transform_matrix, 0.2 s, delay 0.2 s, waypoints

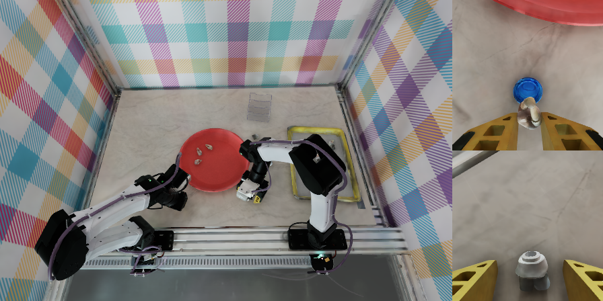R 164 -74 16, -45 26 -85, 51 86 -1, 51. L 141 193 46, 20 -12 -97, -39 -92 3, 17. Camera -168 -3 946, 50 2 -86, -1 -100 -2
right matrix: -0.730 0.514 -0.450 0.164 0.443 0.858 0.260 -0.074 0.520 -0.009 -0.854 0.016; gripper: 0.051
left matrix: 0.900 -0.388 0.200 0.141 -0.370 -0.921 -0.121 0.193 0.231 0.035 -0.972 0.046; gripper: 0.017

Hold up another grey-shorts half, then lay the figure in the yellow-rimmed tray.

right matrix: -0.738 0.512 -0.440 0.166 0.434 0.859 0.272 -0.073 0.517 0.010 -0.856 0.016; gripper: 0.052
left matrix: 0.864 -0.415 0.285 0.156 -0.386 -0.909 -0.154 0.184 0.323 0.023 -0.946 0.035; gripper: 0.000
